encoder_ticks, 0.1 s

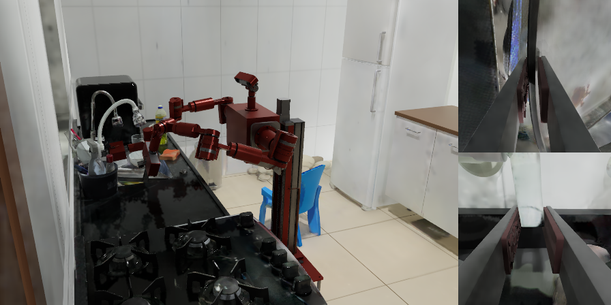R joints -5 99 -12 -37 5 46 98, 846 -161 75, 99 0 -11, 0 -100 1, 18. L joints -20 95 20 -52 -122 63 -55, 608 46 5, 21 -35 -91, 2 -93 36, 7. Torso joints 520. Base. Head 11 39. Camera 788 1846 785, -30 -89 -34, -95 32 0
1996,3171,1908,1623,2104,2567,3163,18,1815,3127,2275,1456,657,2760,1425,7,520,0,0,2048,2176,2493

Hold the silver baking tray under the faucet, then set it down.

1996,3171,1908,1623,2104,2566,3162,14,1794,3109,2242,1492,611,2836,1446,0,520,0,0,2048,2174,2492
